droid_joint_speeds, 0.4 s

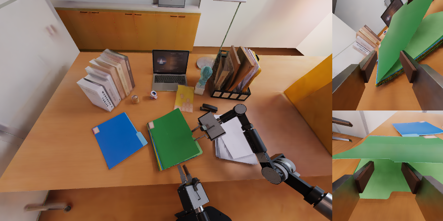R joints 153 -101 -80 -41 46 101 -81, 673 -37 93, -9 85 -53, 99 11 0, 45. L joints -81 -109 164 -99 89 76 -18, 535 78 87, 99 5 -15, -7 -72 -69, 37. Torso joints 498. Base. Camera 483 208 745, 52 -19 -83, -28 -96 4

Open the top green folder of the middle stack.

[0.00, 0.00, 0.00, 0.00, 0.00, 0.00, 0.00, 0.41, 0.04, -0.04, -0.07, 0.21, 0.23, -0.22, 0.08, 0.41, 0.000, 0.000, 0.000, 0.000]
